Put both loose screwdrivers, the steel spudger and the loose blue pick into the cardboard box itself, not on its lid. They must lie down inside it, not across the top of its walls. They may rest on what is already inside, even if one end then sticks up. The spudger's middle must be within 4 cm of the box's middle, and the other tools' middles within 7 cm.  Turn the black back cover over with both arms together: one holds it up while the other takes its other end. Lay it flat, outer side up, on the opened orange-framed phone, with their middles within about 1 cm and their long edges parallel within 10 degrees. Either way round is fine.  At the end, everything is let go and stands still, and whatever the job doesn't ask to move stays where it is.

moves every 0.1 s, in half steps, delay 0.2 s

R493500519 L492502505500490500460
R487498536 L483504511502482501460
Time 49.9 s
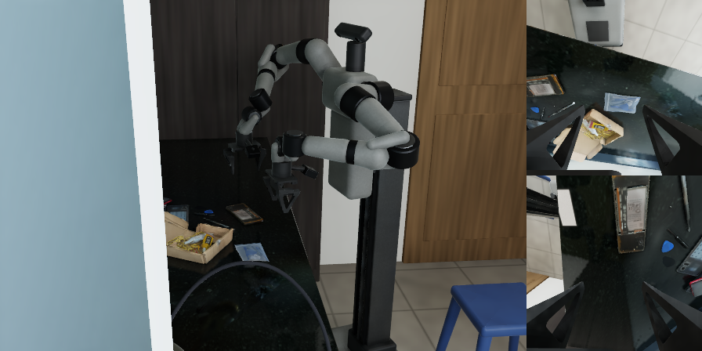C520 R484682747502600501406502466090e513593816 L511679663497600503534503406089e588624626

R473498569 L470508525503468499460e486508503
R465498589 L460512534504454499464e478514507
R462500605e554444520 L447508534504448501480
R465498600e548450513 L439504533503444503493
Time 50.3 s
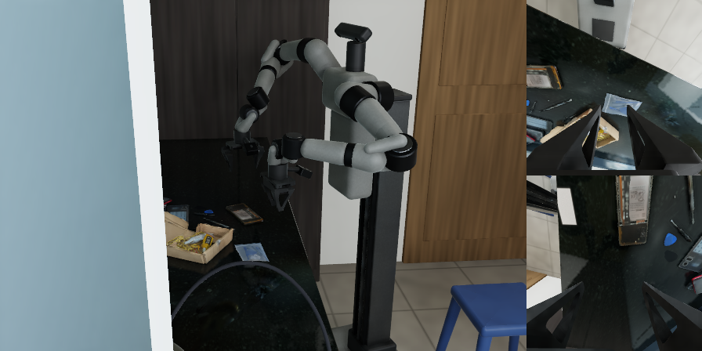C520 R480682757502600500407502464090e519588820 L508683668500600505555504416026e586628627

R461492596 L449512547506444500500e464546523
R457492593 L446512548506444500500e459536524
R462496597 L443510539504444501500
R466496594 L435506532504440501500
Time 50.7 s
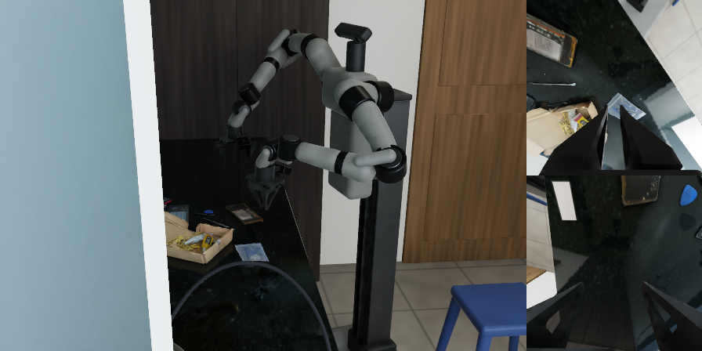C520 R472682777502600501407503464090e527580823 L498687677499600507583505445018e580637632

R475498574 L445514540507442498500e443532534
R481498553 L446516544507442498500e435518534
R492498521 L437508532501442503500
R497498508 L434504535503442503500
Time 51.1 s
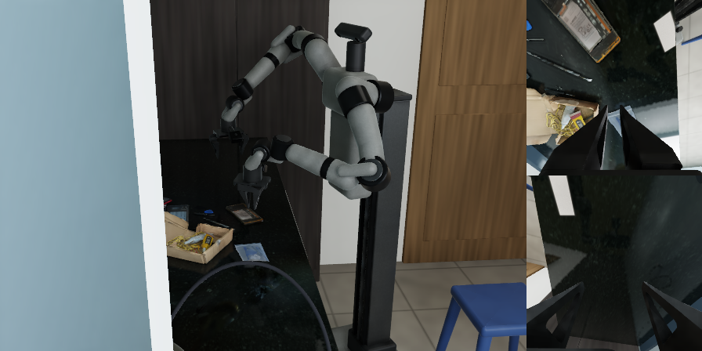C520 R467682792502600501406503465090e531578824 L488691685498600509599504486018e570645640

L443510545506444500500e419498541
L443510541504442499500
L436506536504442501500
L436506541506442502500
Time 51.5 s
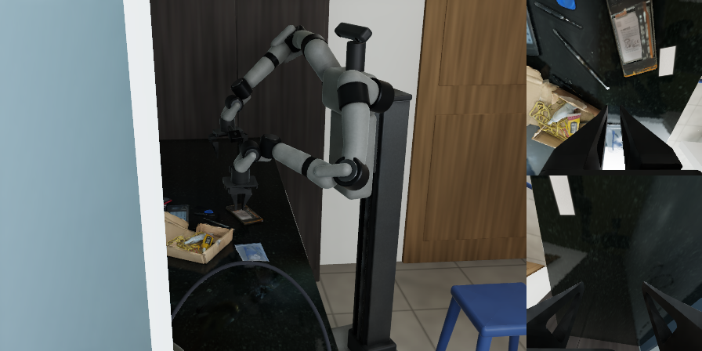C520 R467682793502600502406503465090e531578824 L477694692494599509596503529018e556647649

L443510545504444499500e418484566
L445510546504444499500e421480571
L448510536504456501500
L457518529504466501500
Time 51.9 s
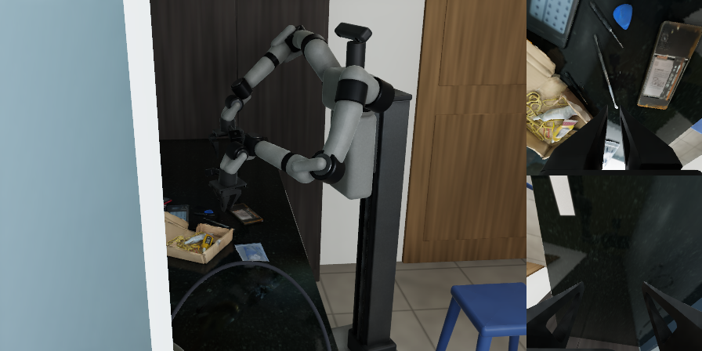C520 R467682793502600501406503465090e531578824 L465698701491599510573500568018e542648663

L474522512501480503500
L505534515504492495500
L507530505
L499522497
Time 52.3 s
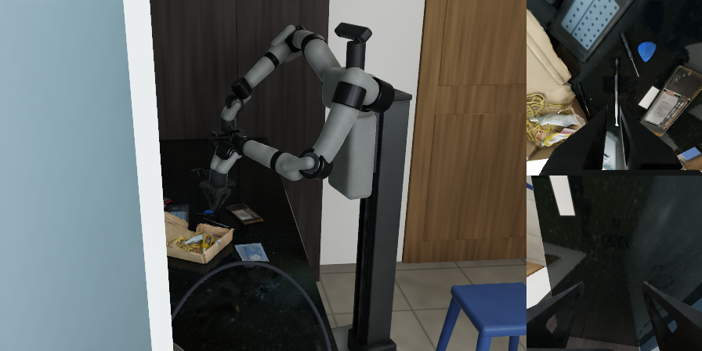C520 R467682793502600501406503465090e531578824 L460701703488599510564500577018e537650672

L497512497e499498497
L499506496e496492492
L499500491
L494496487
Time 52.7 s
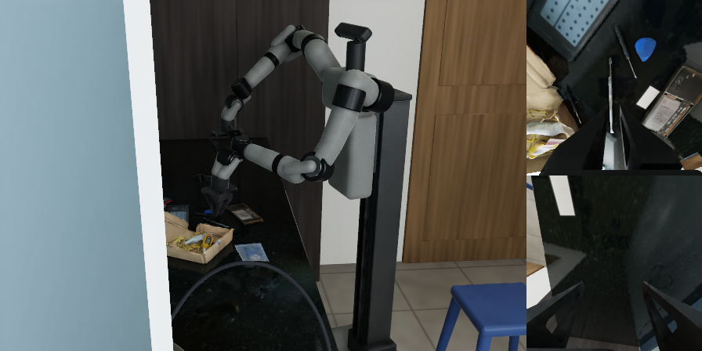C520 R467682793502600501406503465090e531578824 L461705705490599511564498576018e538652674

L497498490
L497500490
L499500491
L500500494
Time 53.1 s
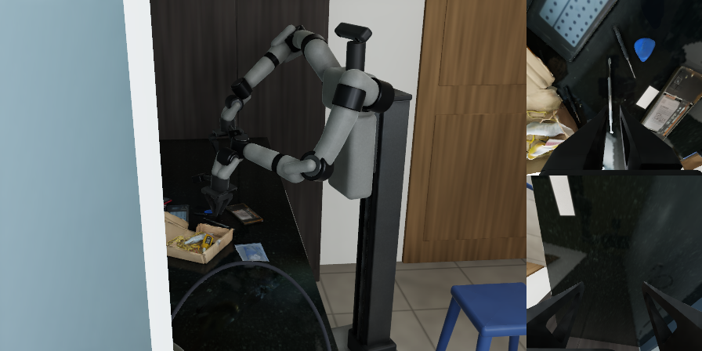C520 R467682793502600501406503465090e531578824 L461704705489599511564499577018e538651673

L499500496
hold
hold
L499518497
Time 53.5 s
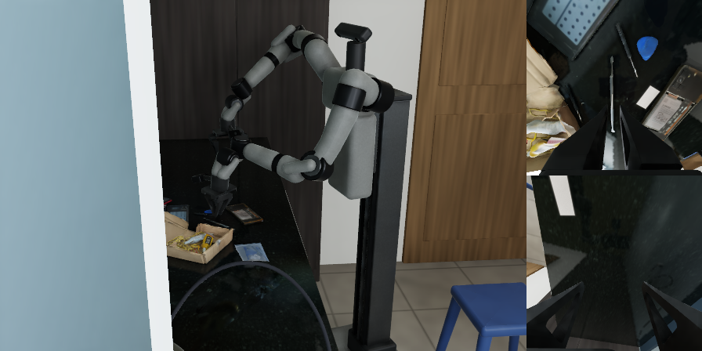C520 R467682793502600501406503465090e531578824 L461704704489599510564499577018e539652673

L496534494
L501536498
L507532509
L500516511
L497510508e497498501
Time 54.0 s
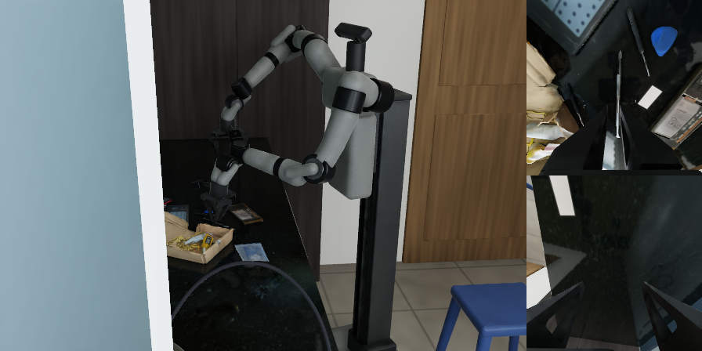C520 R467682793502600501406503465090e531578824 L460710702489599508564501577018e540654675

L499504508e497496497
L501502504
L501500504500502500482
L501502504500502500482
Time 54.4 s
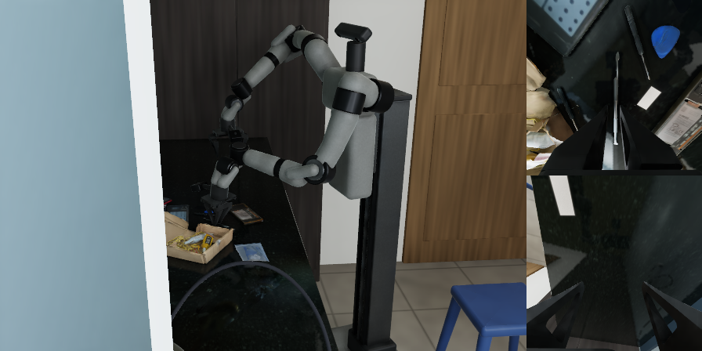C520 R467682793502600501406503465090e531578824 L460711702489599509563500578018e540655676

L501500503500502500493
hold
hold
hold
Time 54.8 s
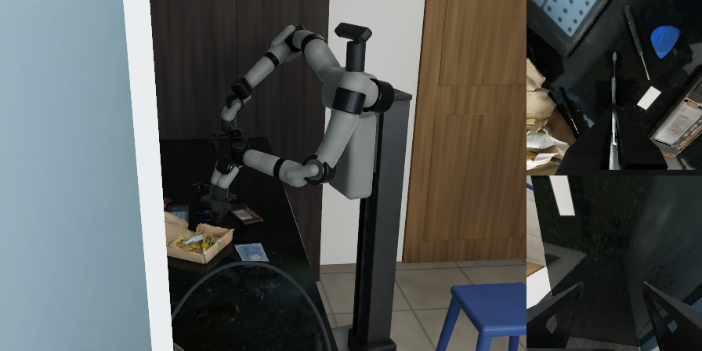C520 R467682793502600501406503465090e531578824 L460711703489599509564500577004e540653674

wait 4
L500480500
L501460498
L490428475502508501496
L480408455503520503496
L473438416499540502496
L473474394499556502496e524456411
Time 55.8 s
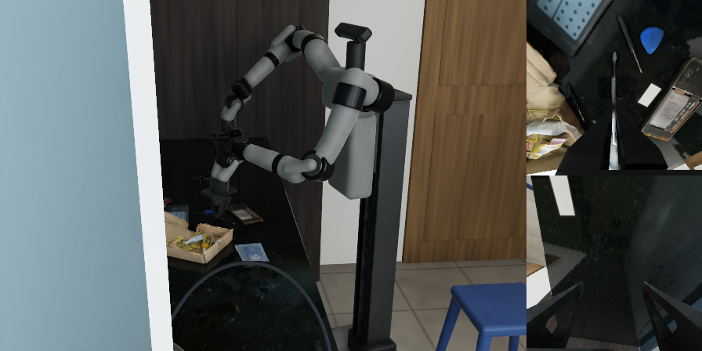C520 R467682793502600501406503465090e531578824 L460701699490599510570500571004e539648667

L479498382500558500496e529452415
L479500377497558501496
L470492383497554501496
L476496396497552501496
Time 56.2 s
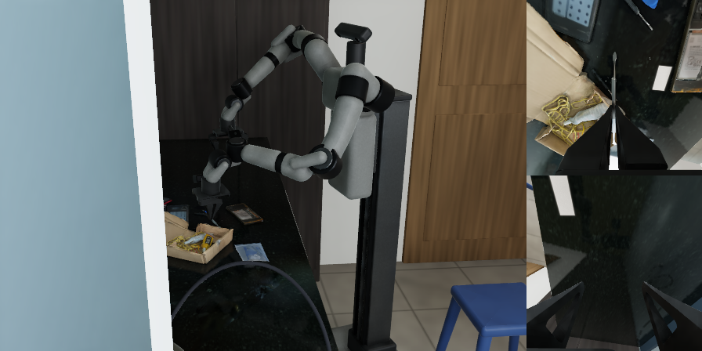C520 R467682793502600501406503465090e531578824 L455698679496599514594499533004e542640652

L484498426500538500496e490456479
L487496448502524501496e486458486
L486488476501510504496
L491490497
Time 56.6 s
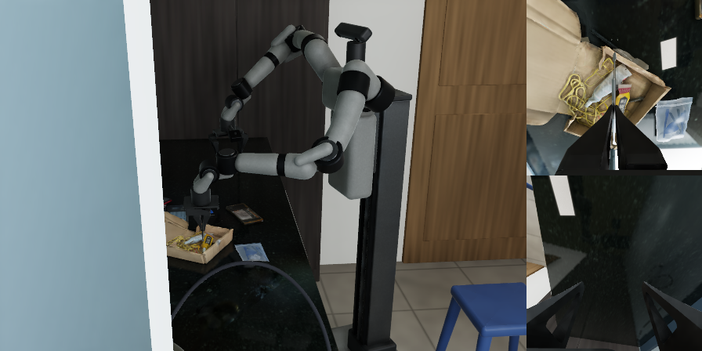C520 R467682793502600501406503465090e531578824 L453699662501599514600499504004e543633647

L493494502
L493494502
L493494502
L493494502
L495496502
L497496503
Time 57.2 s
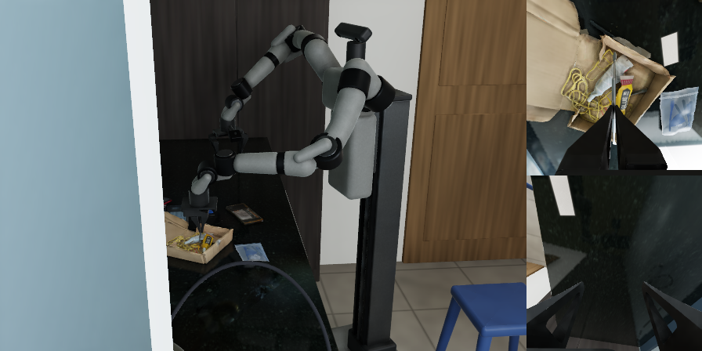C520 R467682793502600501406503465090e531578824 L452699661500599514600499503004e542631646

L497498501
L497498501
hold
L500516500500504500496
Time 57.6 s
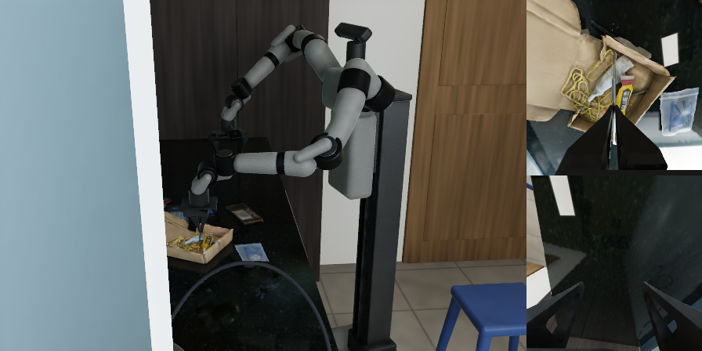C520 R467682793502600501406503465090e531578824 L452699661500599514600499503004e542631646

L500532500500510500496
L502542501501508498496
L501542498
L502528501500500500514
L505518504501500498511e497496503
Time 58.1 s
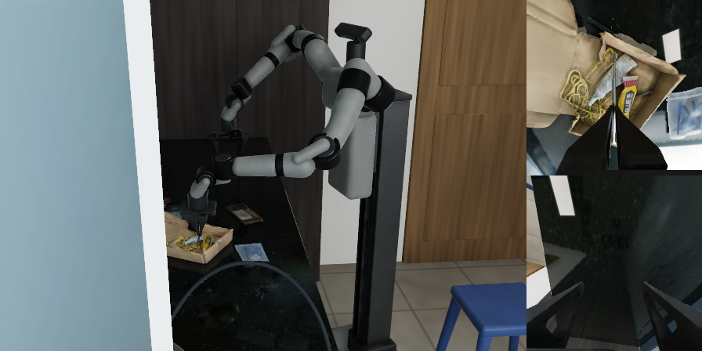C520 R467682793502600501406503465090e531578824 L450703661499599514600501499004e541632648

L506510500499500497509e497494501
L507510498
L501502496
hold
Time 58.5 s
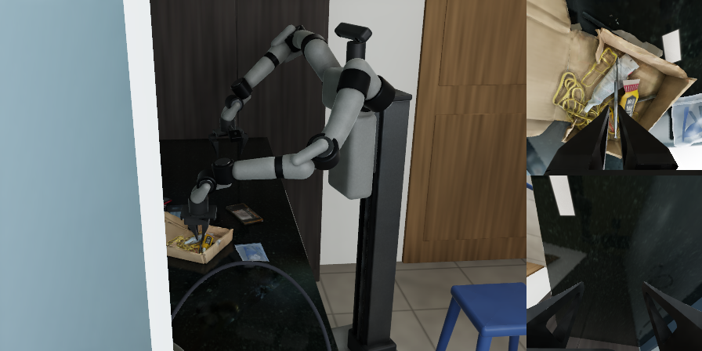C520 R467682793502600501406503465090e531578824 L451706662500599514600500499014e540632648

L503504499
L503502499
hold
hold
L500482500
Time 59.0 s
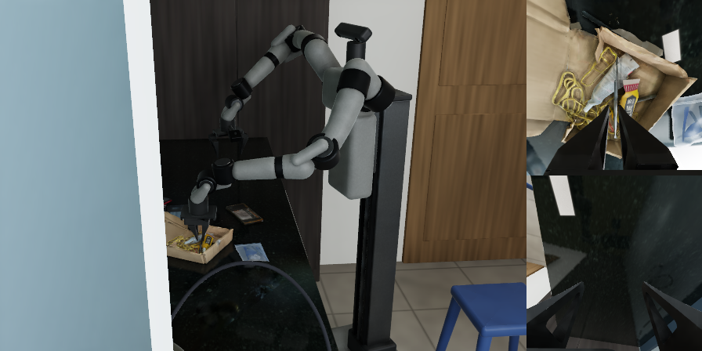C520 R467682793502600501406503465090e531578824 L451706662500599514600500499014e540632648

L499466502
L495454530502480501505
L494454557503462503505
L495476583506454502500
L494494593508448503500e480514531
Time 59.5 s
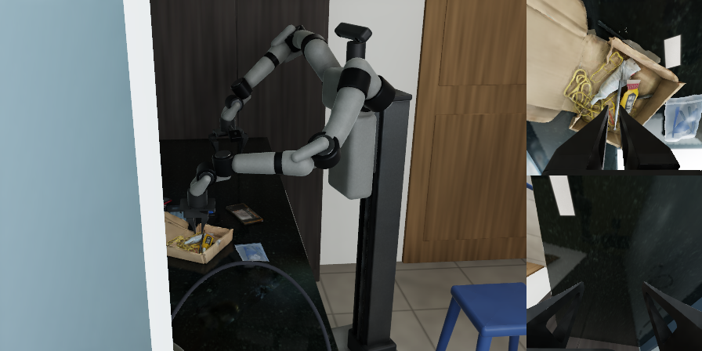C520 R467682793502600501406503465090e531578824 L450698665496599513599502515018e540631649

L491502601508446503500e473522545
L491502605507448505500
L482496606508448507500
L486502608509448505500
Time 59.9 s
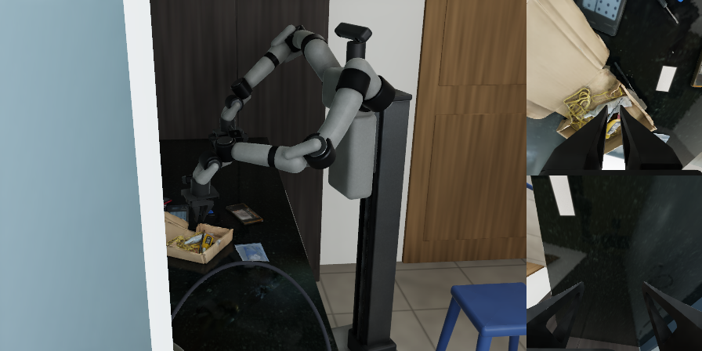C520 R467682793502600501406503465090e531578824 L448696682489598513585503553018e536635657

L490508614508446503500
L492512610508444503500
L488512615509444503500
L490514622509446503500
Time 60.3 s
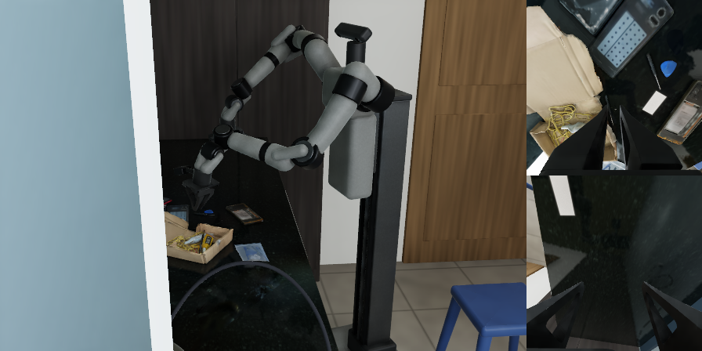C520 R467682793502600501406503465090e531577824 L444696701479597509557504582018e530642677

L497522607511458500500
L505532598514462497500e514502660
L506532560509480499500e512498594
L505526532509496499500
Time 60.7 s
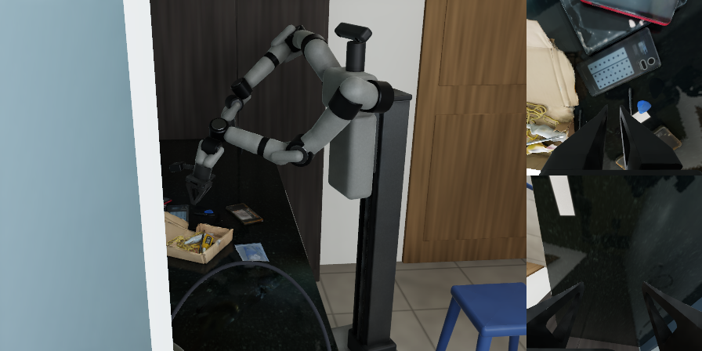C520 R467682793502600501406503465090e531577824 L441700718474596503527504596018e529647704

L504528506
L503526503
L504518506
L504510506
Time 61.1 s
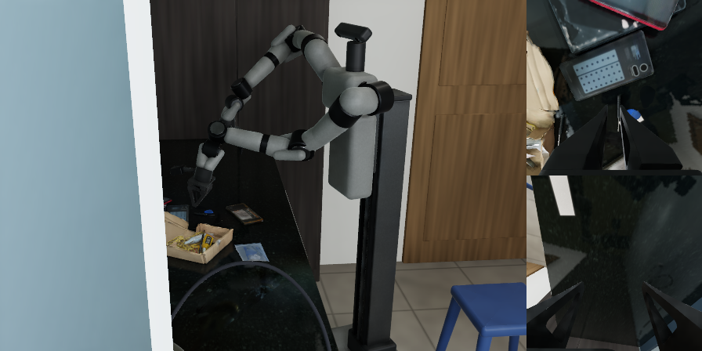C520 R467682793502600501406503465090e531577824 L441704721474596505525502597018e530647713

L501504503
L501504503
L503506503
L503506503
L501504503
hold
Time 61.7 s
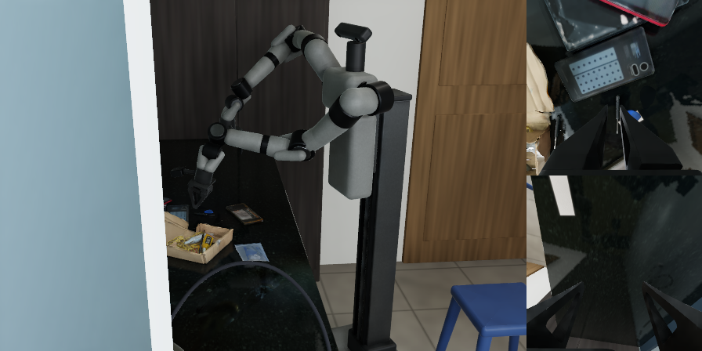C520 R467682793502600501406503465090e531577824 L442705721474596506525501597018e530647713

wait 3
L498514510500508500500
L499526519500516500500
L503530514501512498500
L503524503
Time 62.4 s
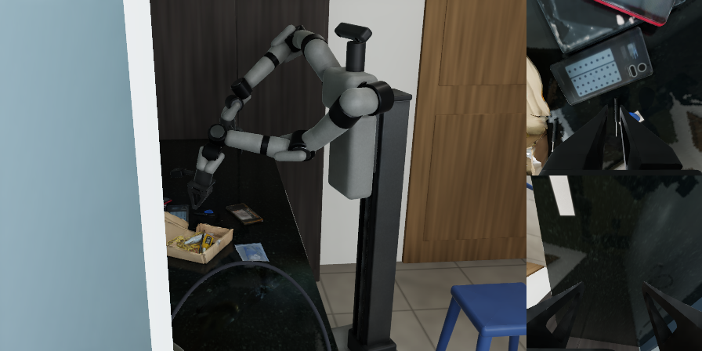C520 R467682793502600501406503465090e531577824 L441707723474596508530500595018e531647713

L503518499
L502512501e497502484
L501504503e497500484
L500502489494502500500
